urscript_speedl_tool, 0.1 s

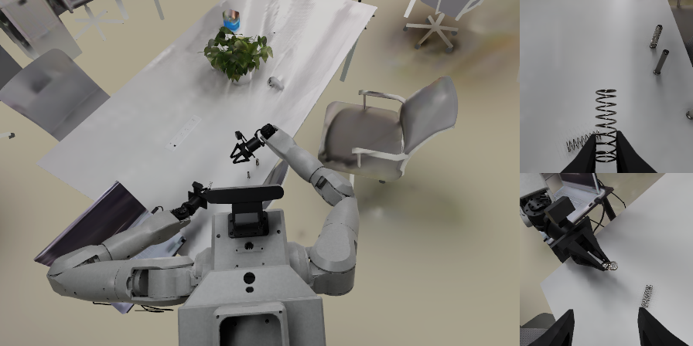R -144 1126 699, -81 31 -49, -34 43 84, 46. L -279 1230 583, 39 43 81, 91 -5 -41, 15. Camera 1362, -1 88 48, 100 2 0

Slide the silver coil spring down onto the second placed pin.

speedl(in_tool([0.009, -0.040, 0.105, 0.19, 0.20, 0.19]), a=5) # right
rq_move(124) # right
speedl(in_tool([0.043, 0.030, 0.012, -0.02, 0.18, -0.01]), a=5) # left
rq_move(232) # left
